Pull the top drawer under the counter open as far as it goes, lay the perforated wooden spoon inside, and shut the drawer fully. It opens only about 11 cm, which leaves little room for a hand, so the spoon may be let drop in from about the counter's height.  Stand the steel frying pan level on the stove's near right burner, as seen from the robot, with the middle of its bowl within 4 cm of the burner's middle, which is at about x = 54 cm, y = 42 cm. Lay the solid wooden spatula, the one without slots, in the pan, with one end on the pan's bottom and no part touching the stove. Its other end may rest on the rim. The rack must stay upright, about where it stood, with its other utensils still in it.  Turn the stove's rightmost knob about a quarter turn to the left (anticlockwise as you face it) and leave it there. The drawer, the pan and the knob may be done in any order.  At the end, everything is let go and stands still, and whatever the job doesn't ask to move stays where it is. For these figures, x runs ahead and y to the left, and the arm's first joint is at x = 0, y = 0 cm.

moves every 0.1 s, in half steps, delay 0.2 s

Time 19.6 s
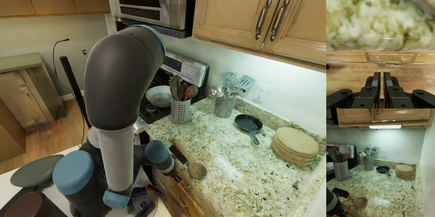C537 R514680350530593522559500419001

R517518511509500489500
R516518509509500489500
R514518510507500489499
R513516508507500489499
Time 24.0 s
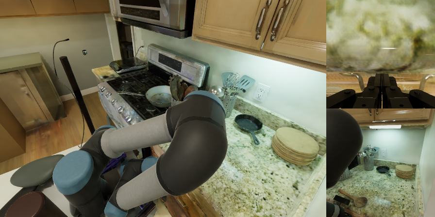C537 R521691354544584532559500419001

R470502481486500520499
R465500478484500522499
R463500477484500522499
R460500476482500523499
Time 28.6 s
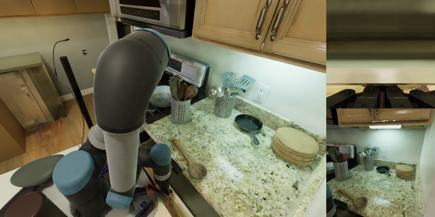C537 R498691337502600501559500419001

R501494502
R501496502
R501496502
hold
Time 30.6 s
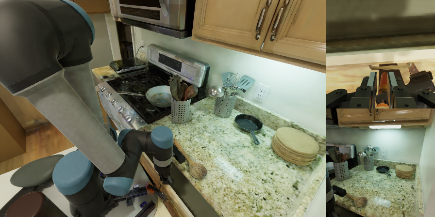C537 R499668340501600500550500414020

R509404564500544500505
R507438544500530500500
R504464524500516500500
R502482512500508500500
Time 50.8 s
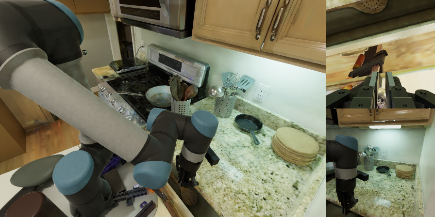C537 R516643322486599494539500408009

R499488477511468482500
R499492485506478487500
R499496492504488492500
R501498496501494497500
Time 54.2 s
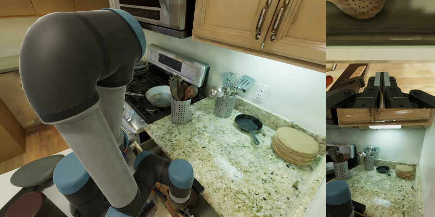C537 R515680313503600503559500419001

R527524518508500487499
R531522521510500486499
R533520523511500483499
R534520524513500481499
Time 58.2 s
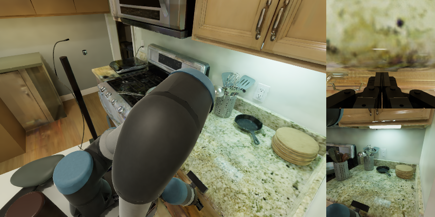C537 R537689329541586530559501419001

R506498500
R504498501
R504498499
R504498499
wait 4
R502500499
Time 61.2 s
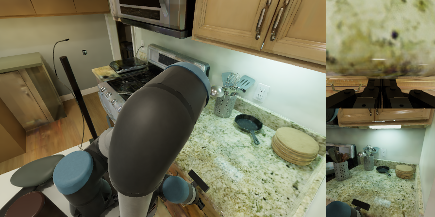C537 R537687329539587529559500419001

R417352528471500544499
R414352553476502542499
R433386546483502531499
R434390561488504527499
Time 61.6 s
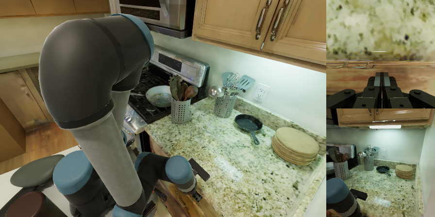C537 R530672329526595519559500419001

R432400580495508523514
R427400601501510523507
R422400619507512521512
R419400629510514522512
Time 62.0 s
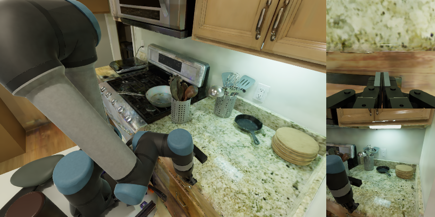C537 R522658337514598513557503418001

R438424602508512516507
R436424604510512516508
R436422609510514516506
R429414619512514517509
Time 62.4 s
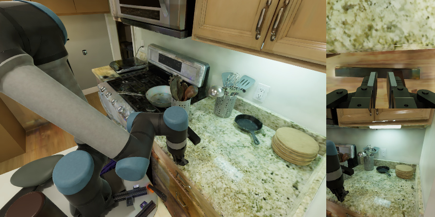C537 R513647351506599516552510415012

R424406630513516519506
R419402635513516521510
R438424604510512516510
R437424606510512516506
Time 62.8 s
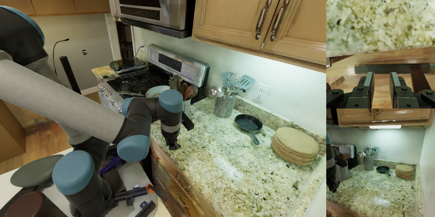C537 R505637365501598520547517413019

R436422609510512516510
R431414619510514518506
R426406629513516519510
R421402635513516521510
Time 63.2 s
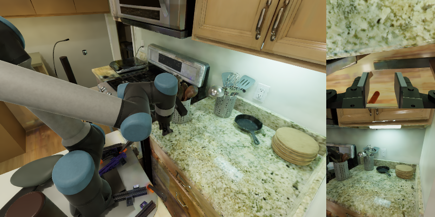C537 R498627378496597524540524412027

R438424604510512516511
R437424606510512516510
R436422609510512516506
R439424605510512516508
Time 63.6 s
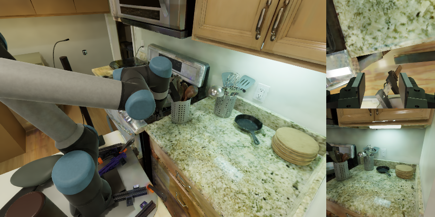C537 R489616393490595530533531411037

R442428602510512516500
R456448574506510513500
R471468550505506509500
R484484527502504506500
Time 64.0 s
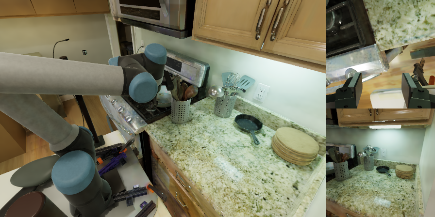C537 R482607406486593534527537411043

R492494513
R496500506
R499502503
hold
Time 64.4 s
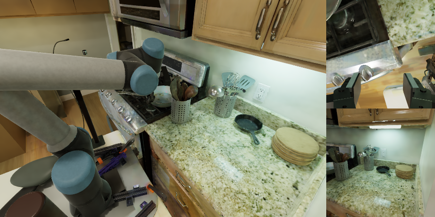C537 R479603410485592536524539411045

hold
hold
hold
hold
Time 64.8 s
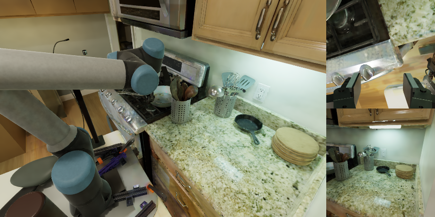C537 R479604410484592536523539411045

hold
R502502506
R508508525502502499500
R516516552504506499500
R522526588506510500500
R524540625508514499500
R519554661513518500500
R506568690516520503500
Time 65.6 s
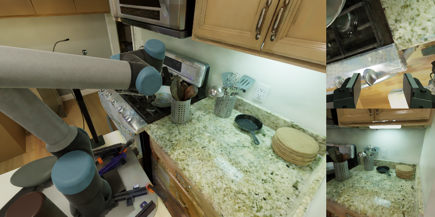C537 R481605416485592537522540411045

R486582714519520506500
R463594726520520508500
R437604729521520512500
R442582676516516509500
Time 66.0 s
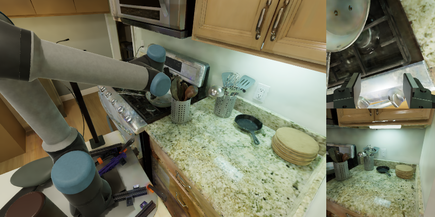C537 R482613437487589543514545412045

R424586668517514513500
R409588656517514513500
R397592649518512515500
R390590637516512516500
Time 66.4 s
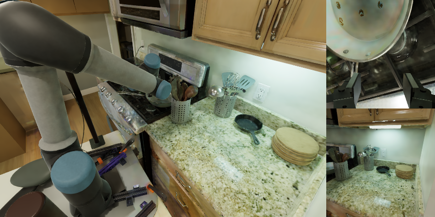C537 R476624460487585551506552414045

R397580613514510516500
R417562583511506513500
R442540554507504508500
R466524531506502504500
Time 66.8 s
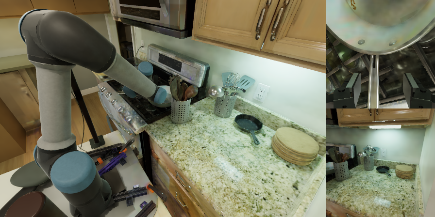C537 R464635477484581557498557418045

R482512515
R490504508
R495502504
R496502501
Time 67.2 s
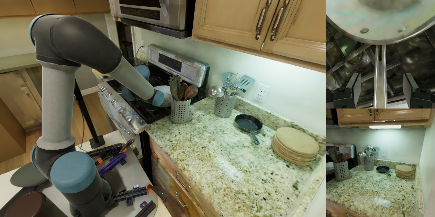C537 R459639482483579559495559419045

hold
hold
hold
hold
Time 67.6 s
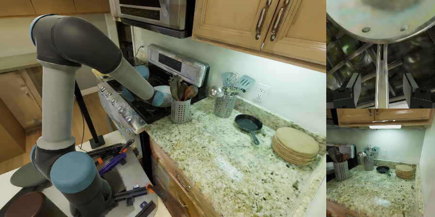C537 R458639482483579560495560420045

hold
R500508506
R500514513
R499518517
R501520521
R503520522
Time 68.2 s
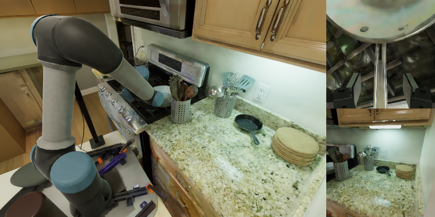C537 R458640482483579559495559420045

R503518522
R504512518
R504512518
R503510516
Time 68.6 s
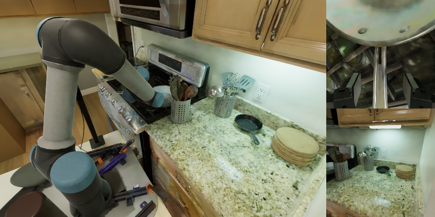C537 R458643484482579559495559420045

R503510516
R503510516
R503508514
R503508514
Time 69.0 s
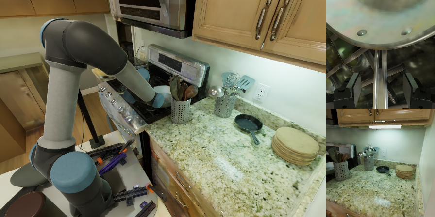C537 R458645486482579559495559420045

R504506511
R504506511
R504504511
R503504509
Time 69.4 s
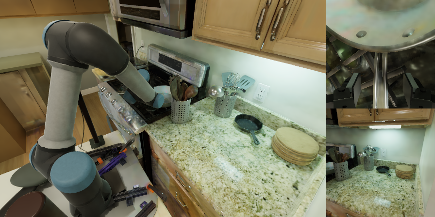C537 R457646487482579559495559420045

R503504509
R503504509
R503502509
R503502509
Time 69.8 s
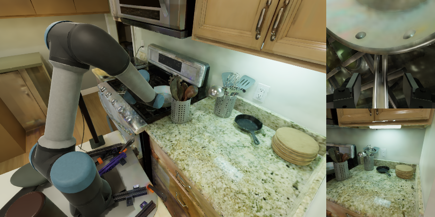C537 R457647488482579559495559420045

R503502509
R503502509
R503502509
R503502509
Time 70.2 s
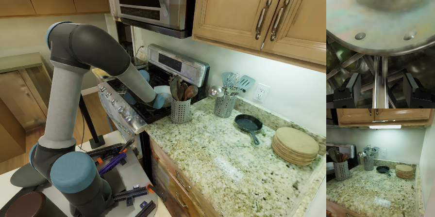C537 R457648488482579559495559420045

R503502509
R503502508
R504500507500502500460
R504498505500502500460
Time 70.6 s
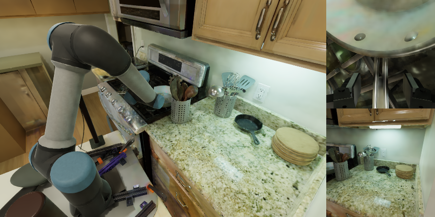C537 R457648489482579559495559420045

R504498505500502500460
R504496505
R504496505499500498467
R503498503499500498481
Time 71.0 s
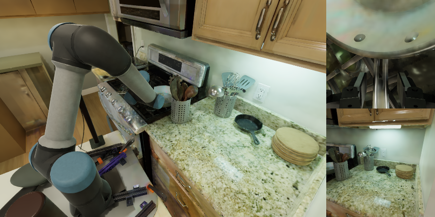C537 R457649489483579559495559420026

R503498501500500500485
R501498502500500500485
R500498500500500500485
hold
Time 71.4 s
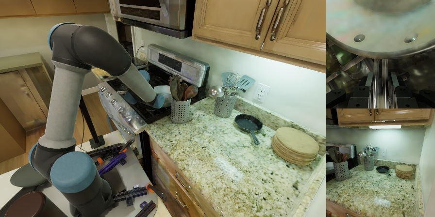C537 R458649490483579559495559419015

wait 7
R500490500
R500482500
R490480491502498499490
R483480482502496499490
R475482475502494499490
R469484471500492500490
R466486469500492500490
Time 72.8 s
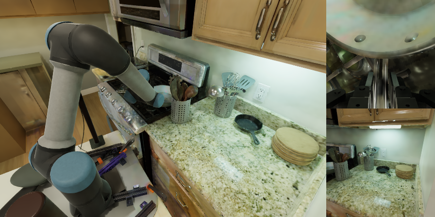C537 R457647489483579559495559419015

R465490465500492500490
R463492466500492500490
R462496464500492500490
R462498464500492500490
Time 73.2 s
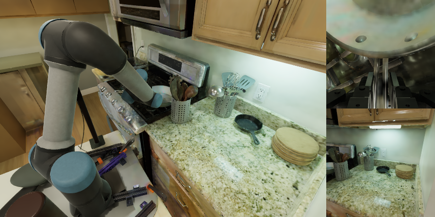C537 R454645485481579558498559419015

R465498465500492500490
R465498465502492499490
R465498465502492499490
R463498466502492499490
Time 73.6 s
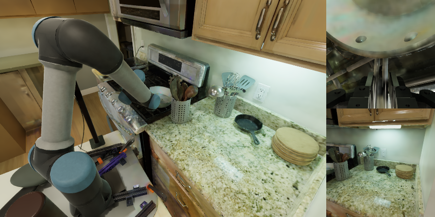C537 R450645481479579557500559419015

R465498465500492500490
R466498469500492500490
R472498474500494500490
R475500477500494500490
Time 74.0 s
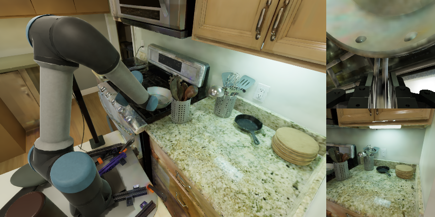C537 R445645477477579557503559419015

R476502479
R478502478500494500490
R478502480
R481502481
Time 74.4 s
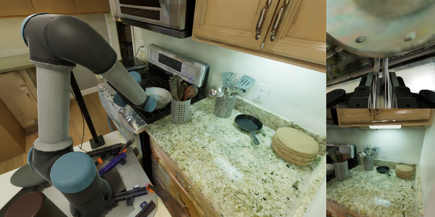C537 R443645474476579556504559419015

R482502483503496501490
R482502485503496501490
R485502486
R485502488500496500490
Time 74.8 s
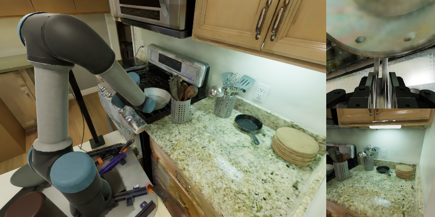C537 R441645472475579556506559419015

R488502489
R488502489
R490502489
R490502491
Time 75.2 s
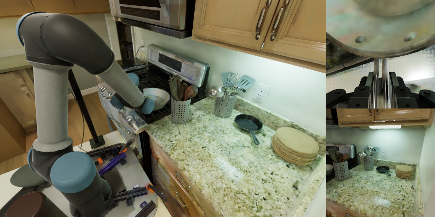C537 R439645471474579556507559420015

R493502492500498500490
R494504494
R494504494
R494506496
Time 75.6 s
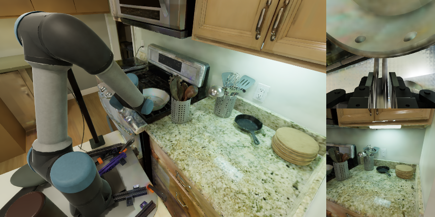C537 R438646470474579556507559420015

R494506496
R494508496
R494508496
R494510496500498500490
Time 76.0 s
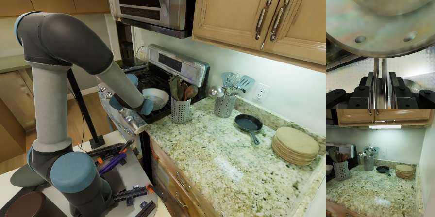C537 R438646469474579556508559420015

R494510496
R494512494
R494510496
R494510496
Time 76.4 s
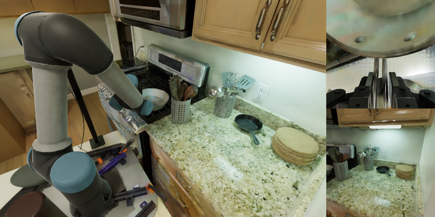C537 R437646469474579556508559420015

R495508498
R497508497
R497508497
R497506499
R497506499
R497504499
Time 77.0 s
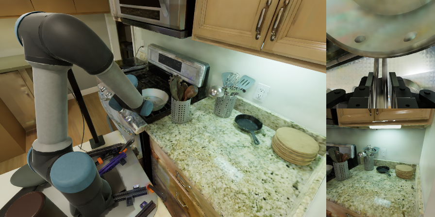C537 R437647468474579556509559420015

hold
hold
hold
hold
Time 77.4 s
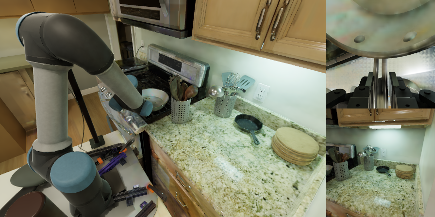C537 R437648468474579555508559420015

hold
R500500500500500500525
R500500500500500500525
R500500500500500500525
R500500500500500500525
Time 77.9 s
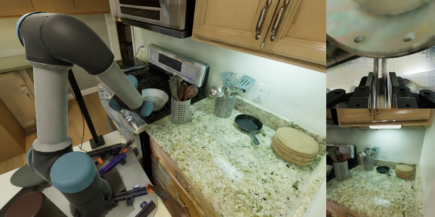C537 R437648468473579555508559420015

R500500500500500500518
hold
R502500499
R502500499
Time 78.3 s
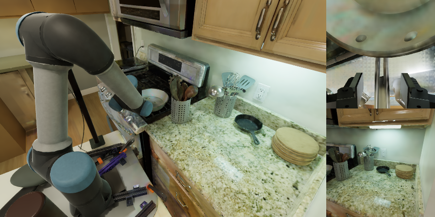C537 R436648468473579555508559420040

R502500499
R502500499
R500500500
R500500500
R500500500
R505484490
R507468478
R509432471494492489500
R511400469486486477500
R515386451480478467500
R522378433476474460500
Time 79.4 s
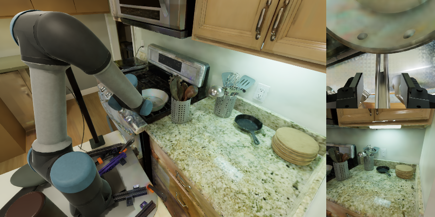C537 R437644466474580554510558419040

R517404444481478469500
R513432458488484477500
R506458475494490487500
R502476489497494492500
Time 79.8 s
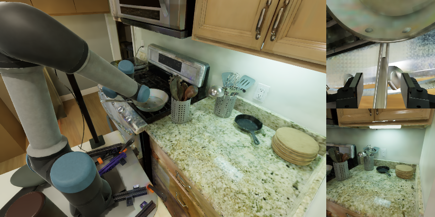C537 R439632460481587545524549416040

R501484497
R500490500
R501492502
R501494502
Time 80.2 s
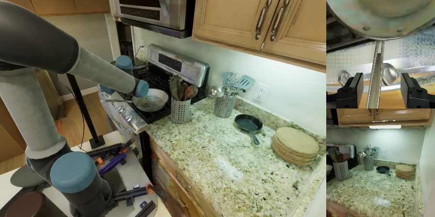C537 R440629457483589542529545416040

hold
hold
hold
hold
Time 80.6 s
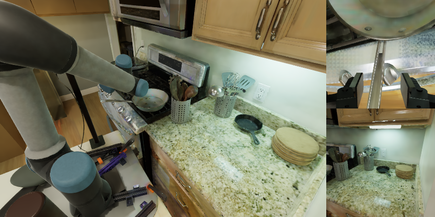C537 R440628457483589542530545416040

hold
R499516490496498495500
R495550461486488477500
R492588422473476458500
R494616384460462440500
R496622366456456433500
R500602377460458440500
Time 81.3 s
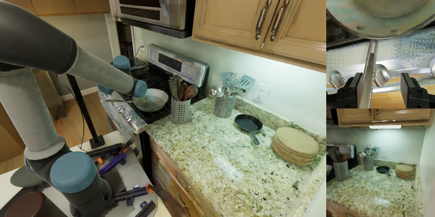C537 R439632454489592538537539416040

R502572408470470455500
R503544440480480473500
R501526466489490485500
R500516481494494494500
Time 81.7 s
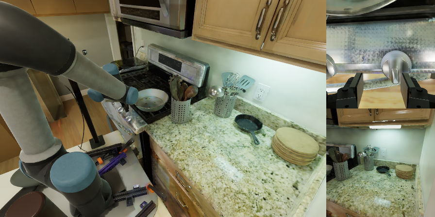C537 R439644440508597523557515419040

R498512488
R499508492
R498508494
R499506496
